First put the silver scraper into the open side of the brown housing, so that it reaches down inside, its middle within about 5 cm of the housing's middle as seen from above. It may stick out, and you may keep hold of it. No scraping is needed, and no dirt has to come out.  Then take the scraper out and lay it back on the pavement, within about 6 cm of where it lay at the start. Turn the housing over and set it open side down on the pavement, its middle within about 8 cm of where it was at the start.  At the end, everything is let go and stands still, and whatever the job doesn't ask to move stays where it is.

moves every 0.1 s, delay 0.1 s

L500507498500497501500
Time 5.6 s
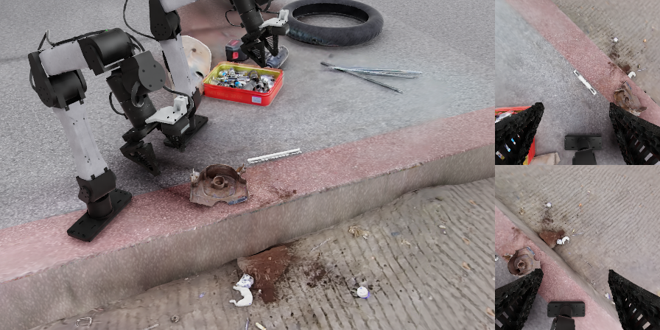C536 R465638451543588479458499409094 L520638580541589479459497409094

L500514496500495502500
L500528493500490504488
L500534489500486504488
L501531489500484502493
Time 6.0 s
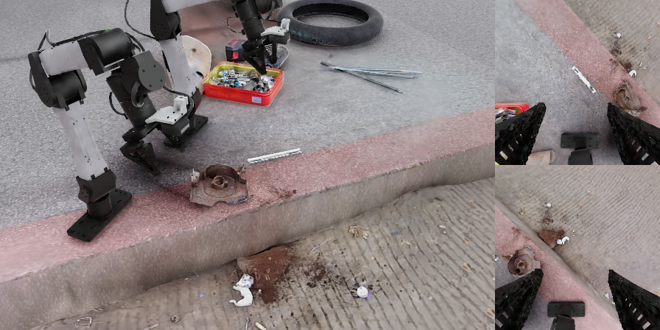C536 R465638451543588479458499409094 L520646578535592481463495407086

L503528490500482500490
L505528491500480499490
L504531491500479500494
L504533490500479500490
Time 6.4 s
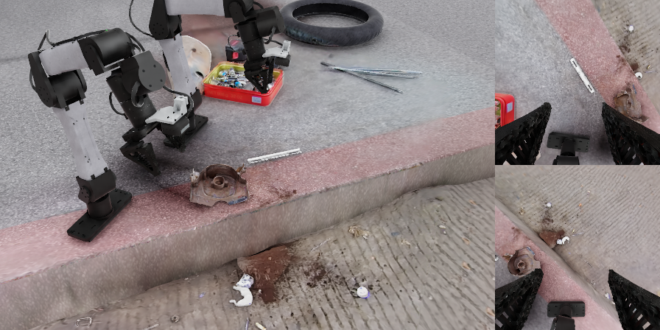C536 R465638451543588479458499409094 L518659574530595488477495403074

L505534490500478501490
L506536490500478502494
L507539489501478503489
L506542489501479503490
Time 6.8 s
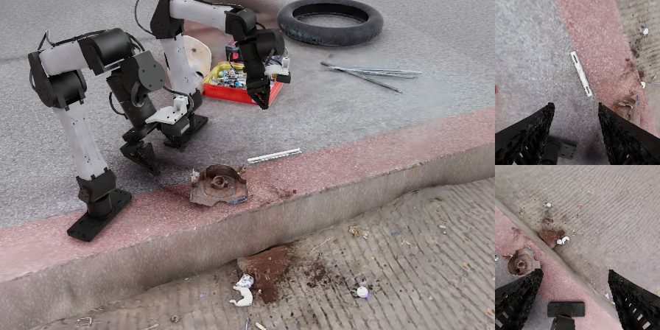C536 R465638451543588479458499409094 L518669570528596493493495400064

L504542488501479503495
L504542489501479503490
L504542489501479503490
L504541490502480503495
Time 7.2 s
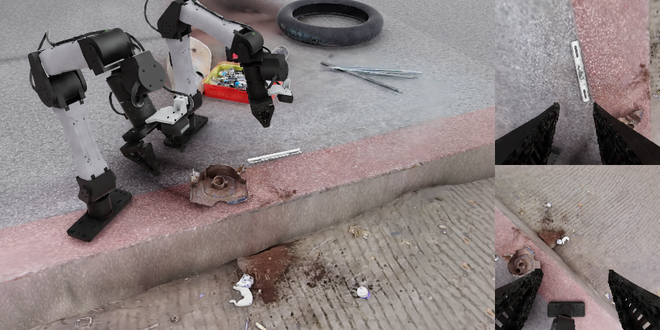C536 R465638451543588479458499409094 L518685566521598499513496401048

L503528494502485502500
L503524496501489500495
L503522498501491500495
L501524499502493501500
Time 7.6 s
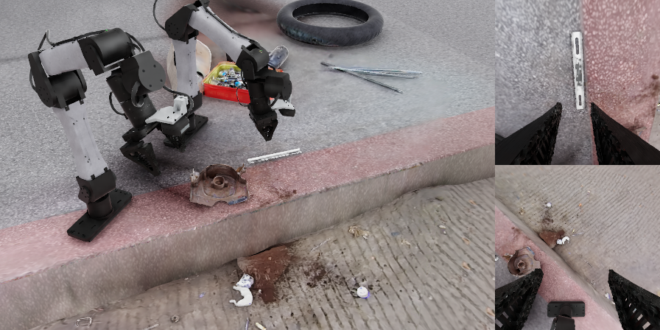C536 R465638451543588479458499409094 L519693563517598502526497403043

L500524499503494501500
L500519500503495501500
L500515501502496500500
L500513502503497500500
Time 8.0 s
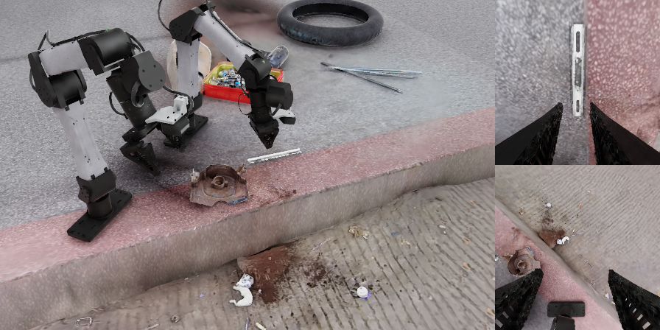C536 R465638451543588479458499409094 L519700562516599503532497405041

L499513504503498500500
L498514504503499501500
L498514505503499501500
L498512505503499501500
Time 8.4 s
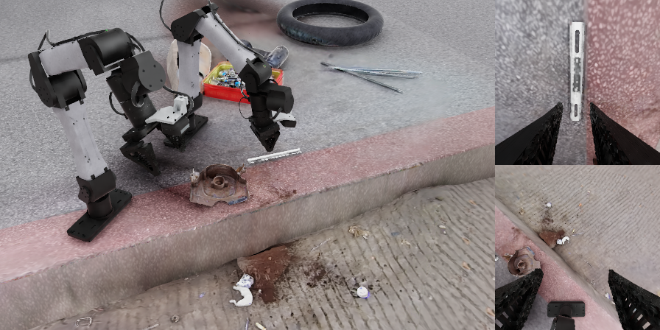C536 R465638451543588479458499409094 L520703561516599502534497406041

L498509505503499501500
L498507505503499501500
L497506506503499501500
L496506506504499501500
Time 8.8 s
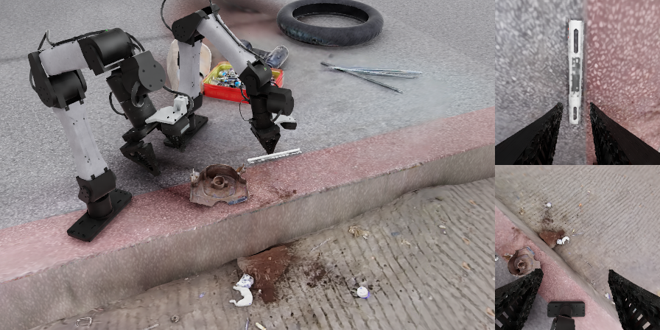C536 R465638451543588479458499409094 L520705561517599502534496406041

L496505506504499501500
L496505506504499501500
L496504505503500501500
L497503504
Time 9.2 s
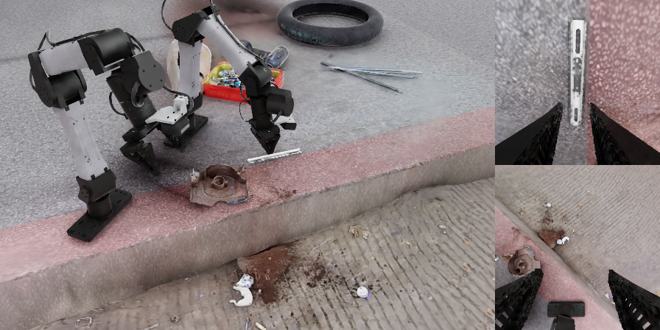C536 R465638451543588479458499409094 L520705562517599503534498406041

L498501502
hold
hold
hold
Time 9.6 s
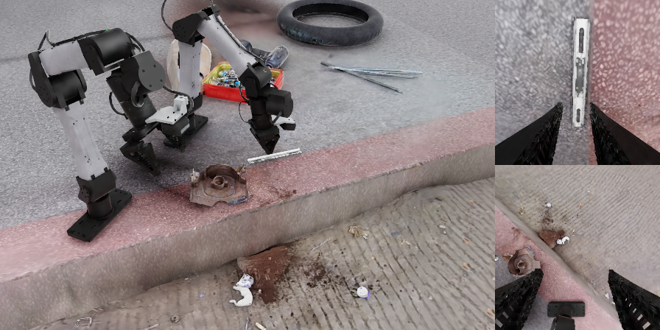C536 R465638451543588479458499409094 L520706562516599505534499406041

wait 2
L500506498
L500510497500501501500
L500511497
L501510497
L502508497
L502507497
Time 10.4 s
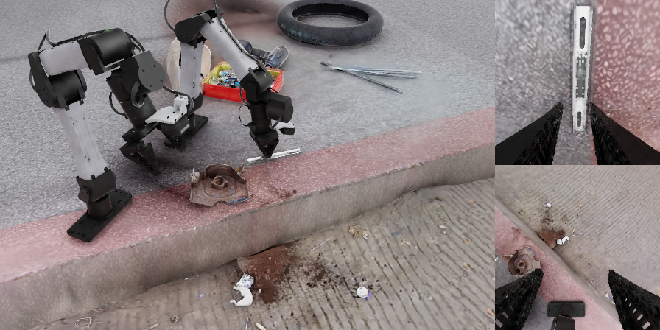C536 R465638451543588479458499409094 L519709562514599506534501406041

L502508498
L503508498
L502508498
L503505498
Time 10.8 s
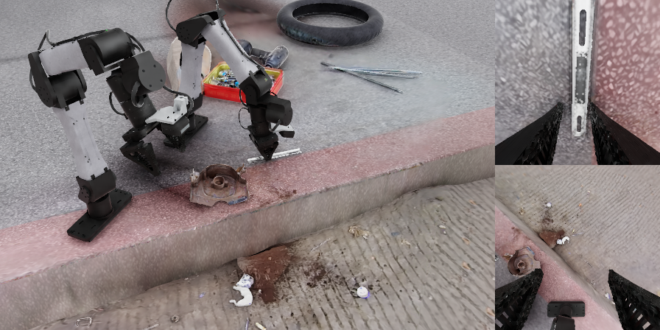C536 R465638451543588479458499409094 L519712562514599506533501406041

L503504498
L502504498
L503504498
L502504498
L503504498
L503504498
L503504498
L502504498499500499460
L502504498499500499460
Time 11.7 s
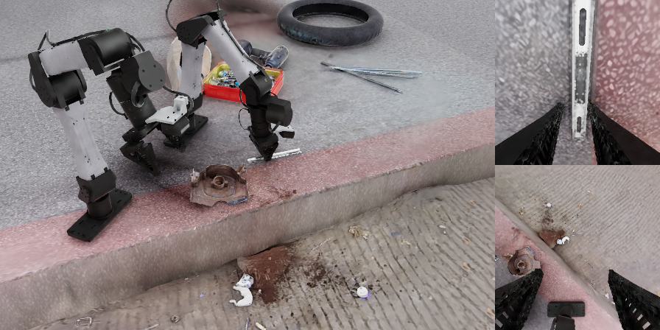C536 R465638451543588479458499409094 L519712562515599505533500406031

L500503500500500500480
L499503501501500501480
L498503501501500501480
L498503501
L499503501
L499497501
L498490501
L494475495498500504490
L489460489496500506490
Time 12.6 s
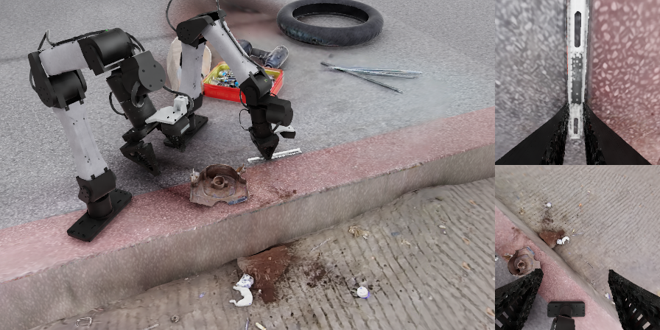C536 R465638451543588479458499409094 L520712561516599505533500406021

L478448476492500511490
L466442464487500516490
L453441458483500521490
L445442457482500525490
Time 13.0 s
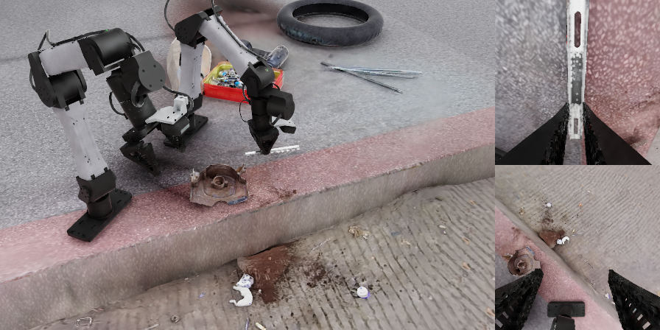C536 R465638451543588479458499409094 L517702554509600501531498405021

L441443458481499527490
L439442457481499528490
L439442457481499529490
L452455471486498523490
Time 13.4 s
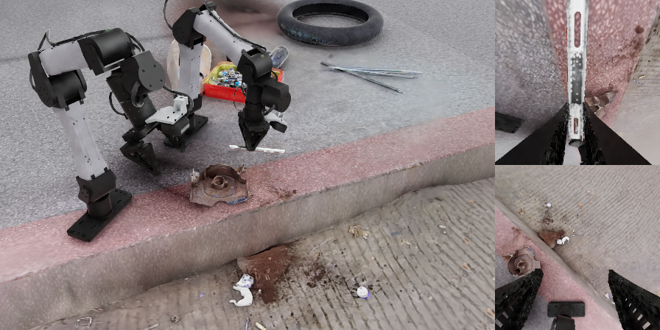C536 R465638451543588479458499409094 L504689540489598485530489405021

L452455471486498524490
L454460472487498523490
L454458467486499523490
L457461468486499523490
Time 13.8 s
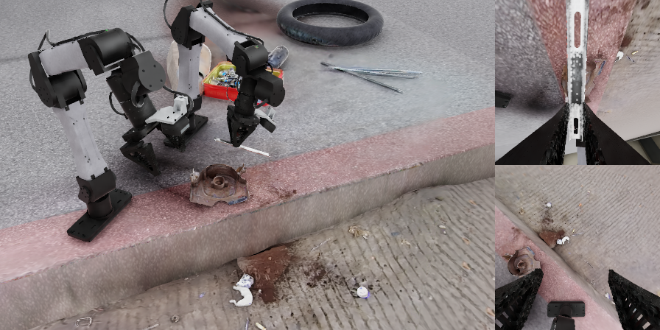C536 R465638451543588479458499409094 L494679530473593474532483407021

L467470478490499519490
L470473481491499518490
L472474482491499517490
L472473481491499516490
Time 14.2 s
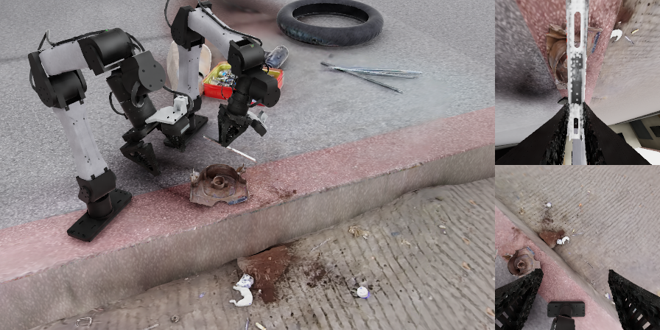C536 R465638451543588479458499409094 L486674523462586467534480408021

L474474482491499515490
L478475484491499514490
L482477485492499512490
L485478486492499511490
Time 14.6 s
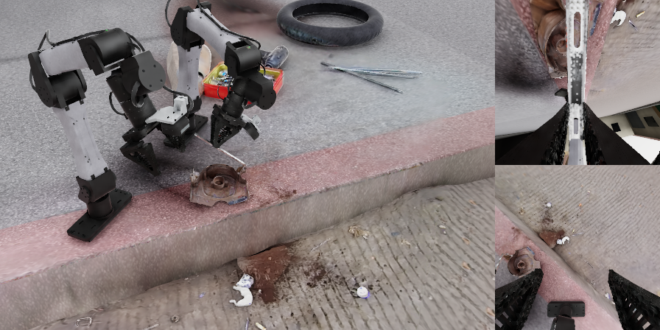C536 R465638451543588479458499409094 L481672520455581464536479409021

L486478486492499510490
L486477486492499510490
L487477486491499509490
L488478486491500509490
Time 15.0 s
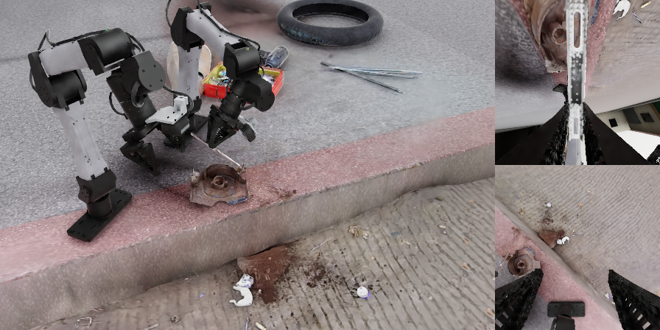C536 R465638451543588479458499409094 L478671518451579463537480409021

L490479488492500507490
L493480489492500506490
L494481490492499505490
L495481490492499505490
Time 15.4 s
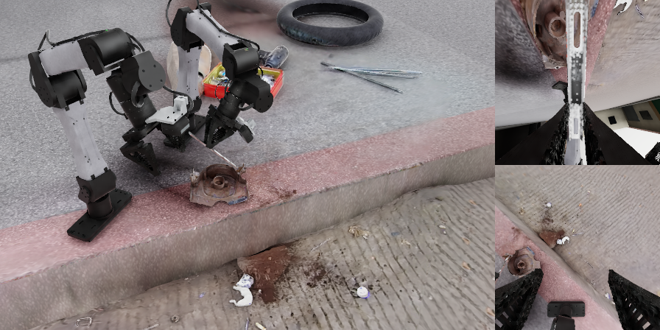C536 R465638451543588479458499409094 L477671517449577462537480409021

L495481491492499505490
L494481491493500505490
L495483492493500504490
L496486495495500504490
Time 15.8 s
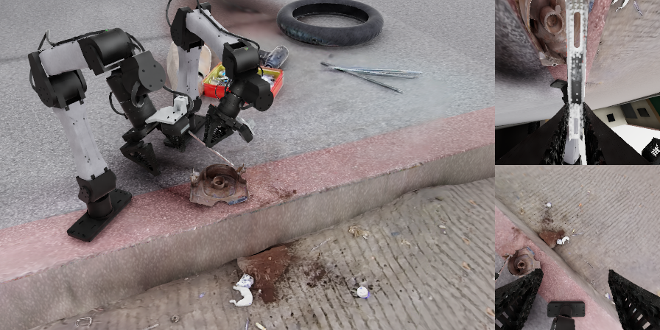C536 R465638451543588479458499409094 L477669515448575459538478410021

L496492498497500503490
L497495500
L498497501
L499498502
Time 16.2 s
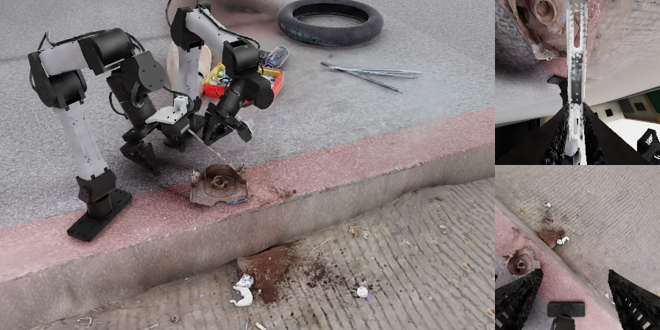C536 R465638451543588479458499409094 L476667514446572457539476411021

L500498502
L500499502
L500499502
L500499502
L500499502
L500499502
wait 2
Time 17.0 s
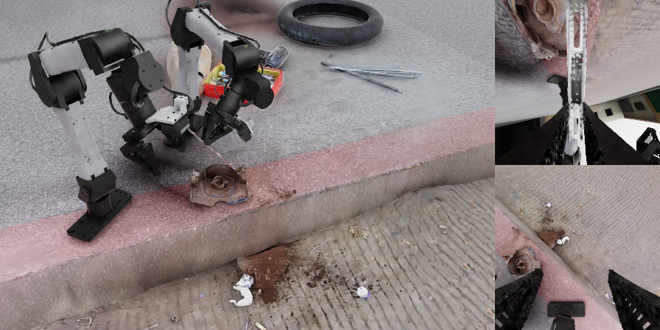C536 R465638451543588479458499409094 L476666514446572456539475411021

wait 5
L499507501
L498514500502499500490
L498526500
L499533497
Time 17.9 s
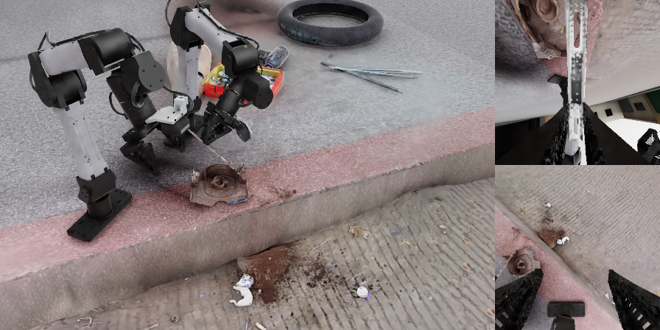C536 R465638451543588479458499409094 L475668515445572457540477411021

L500534494499499498490
L502524492498499497490
L504520491497499496490
L505518491497499496490
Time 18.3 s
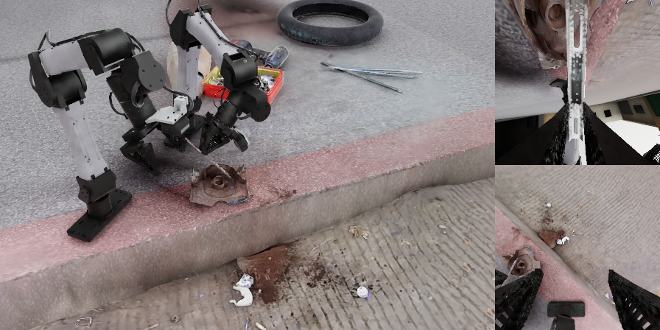C536 R465638451543588479458499409094 L474676516444572459541481411021

L504519493498500496490
L503518494498500497490
L503517494498500497490
L502517495499500497490
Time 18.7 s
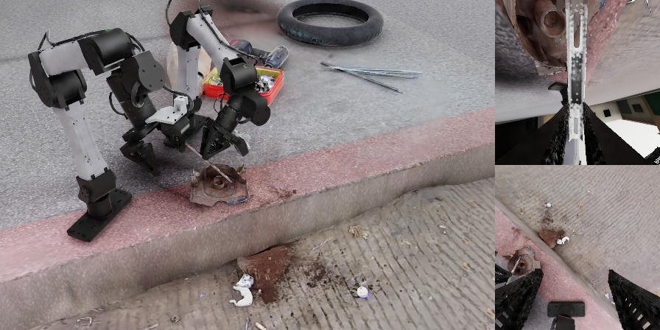C536 R465638451543588479458499409094 L474680516445572457541479412021

L503514495
L503514495
L503516495
L502516496
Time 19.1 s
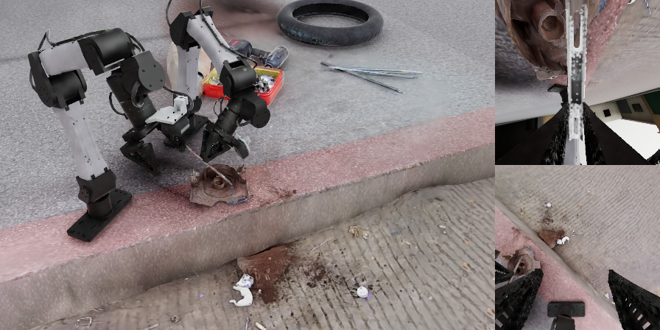C536 R465638451543588479458499409094 L474681515446571456541477412021

L502514496
L502512496
L502511496
L502511497
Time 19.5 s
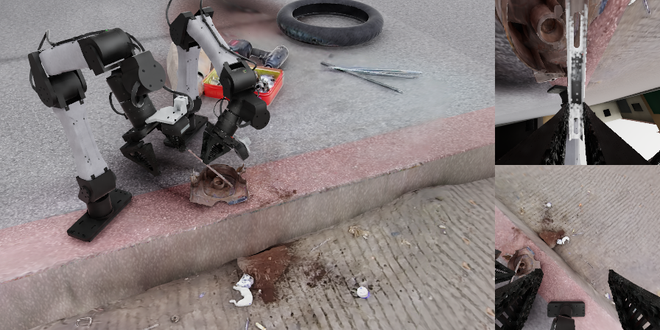C536 R465638451543588479458499409094 L474682515446571456541477412021

L501511497
L501510498
L502508498
L502507499
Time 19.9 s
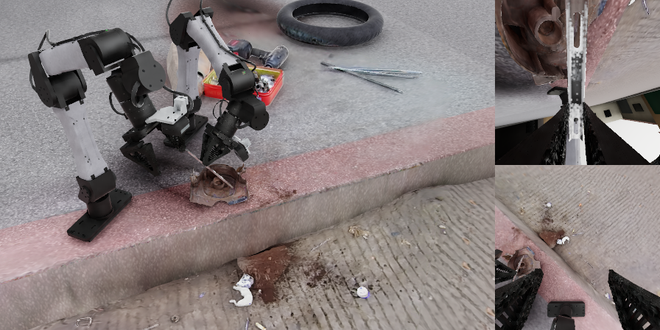C536 R465638451543588479458499409094 L474684515447572456541476412021

L501505499
L500503500
hold
hold
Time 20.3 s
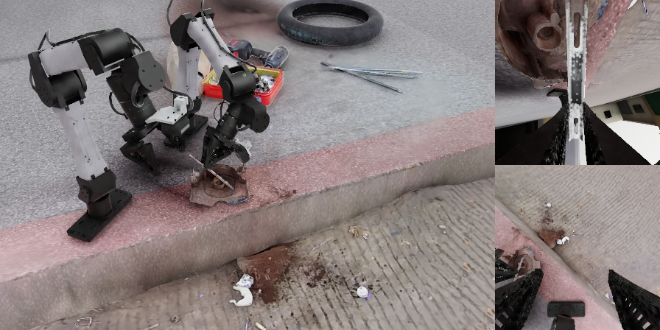C536 R465638451543588479458499409094 L475685514447573456541476412021

hold
L499494501
L499487501
L500470501
L500453501
L505448507502500498490
L508453517505500496490
L515473531510499493490
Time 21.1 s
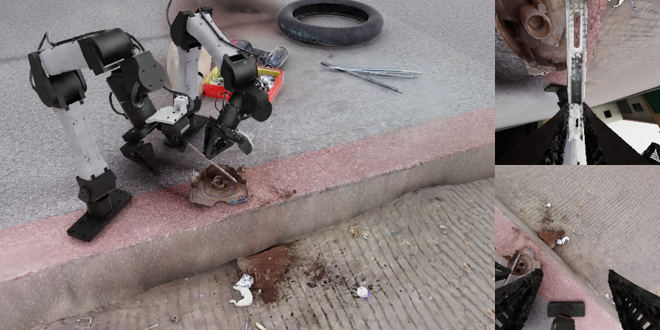C536 R465638451543588479458499409094 L477675512449573455540474412021

L523488540512500489490
L524496539511500489490
L526500539510501487490
L527503537509502485490
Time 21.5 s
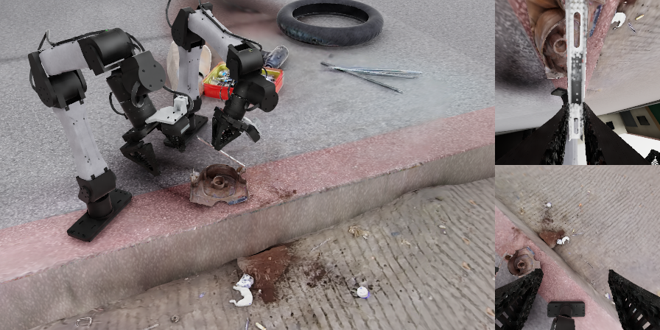C536 R465638451543588479458499409094 L483674520455581463540481410021

L529505537509501484490
L529509539510501484490
L528513540511501485490
L529514539510502484490
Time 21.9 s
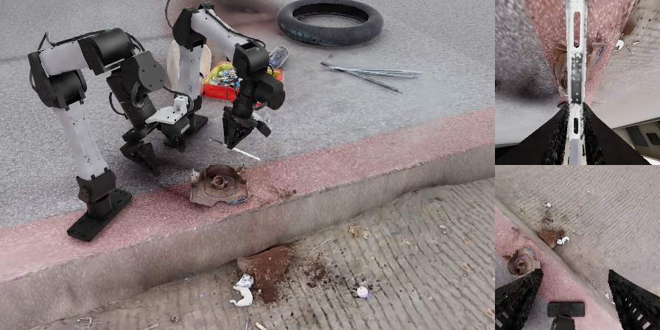C536 R465638451543588479458499409094 L491678527465589470539484409021

L532515537509502483490
L535515534508502481490
L537514532507502480490
L539513532507502479490
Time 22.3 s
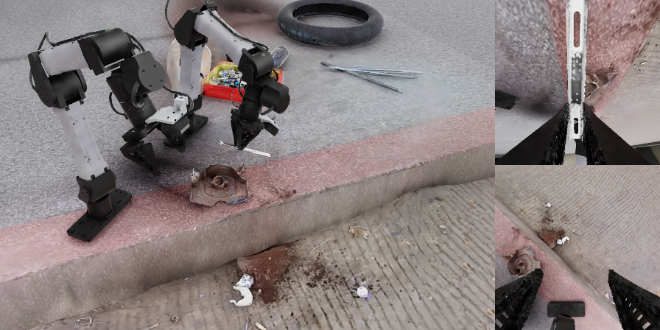C536 R465638451543588479458499409094 L499687538475595482537492407021

L540513532508502479490
L541513532508502479490
L541513531508502479490
L542514532509502479490
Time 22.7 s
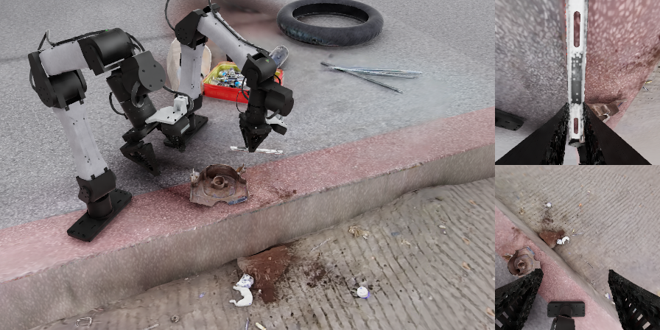C536 R465638451543588479458499409094 L507695547488599491536496407021

L542513531509502479490
L540514528508502480490
L536513524507502483490
L532511520506501485490
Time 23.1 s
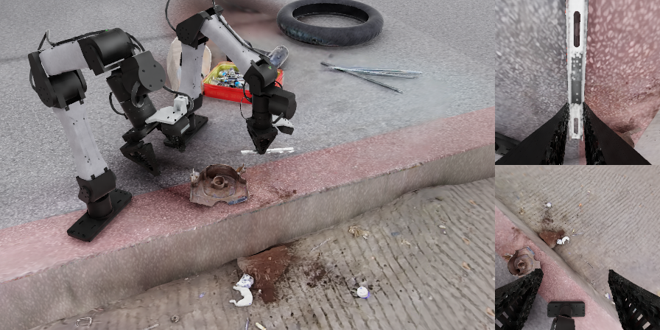C536 R465638451543588479458499409094 L515703555502600499535499406021

L529507516505501487490
L523509513505501490490
L518510511504501492490
L514510510504501494490
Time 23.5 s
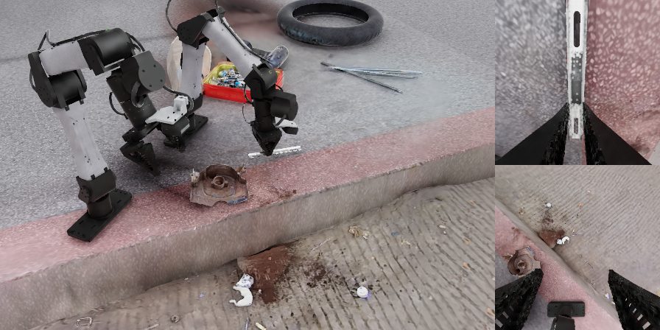C536 R465638451543588479458499409094 L520707558510599502534498406021

L512508509503501495490
L512507509503500495490
L512504508503500495490
L511504508503500496490
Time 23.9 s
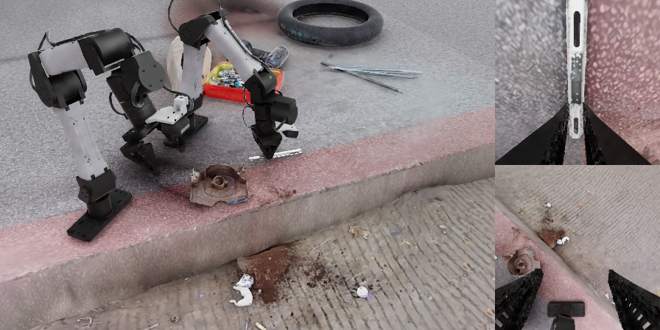C536 R465638451543588479458499409094 L521710559511599503534499406021

L510505508503500496490
L509504508503500497490
L508503509503500497490
L507502508503500497490
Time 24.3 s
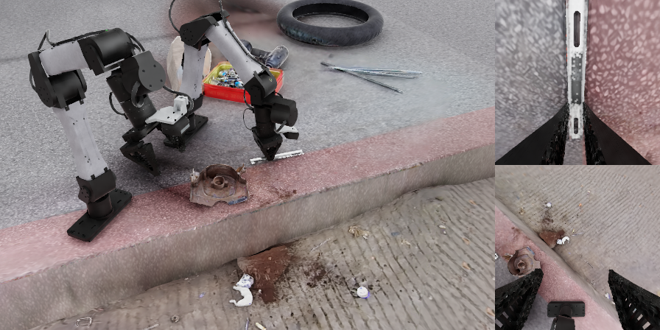C536 R465638451543588479458499409094 L521711559513599503534498406021

L506501508503500498490
L506501508503500498490
L506500508503500498490
L505500508
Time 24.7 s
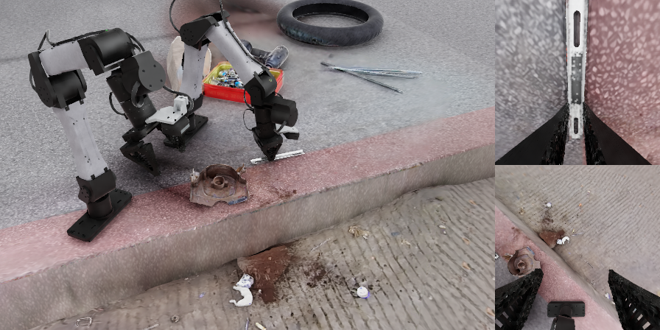C536 R465638451543588479458499409094 L522712559514599504534499406021

L504500506
L502499503
L502499500
hold
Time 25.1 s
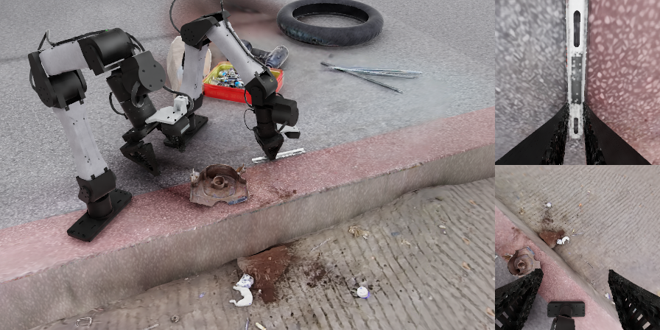C536 R465638451543588479458499409094 L523712561515599506534500406021

hold
hold
L500499499499500500520
L500499499499500500520
L500499499499500500517
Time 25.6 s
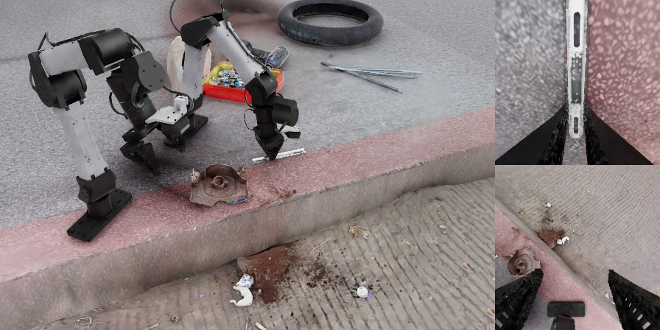C536 R465638451543588479458499409094 L523712561515599506534500406031

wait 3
L500493499
L499486500
L498474498497501500500
L497463497494502500500
L491460494487504501500
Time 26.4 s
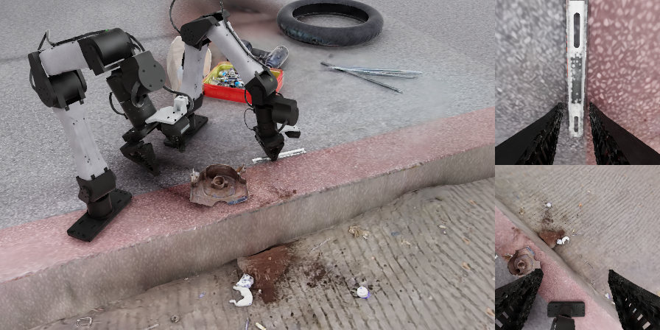C536 R465638451543588479458499409094 L523710561515599505533500406039

L484465491481506502500
L476476489476508504506
L469487488474510506506
L470490484472511506506
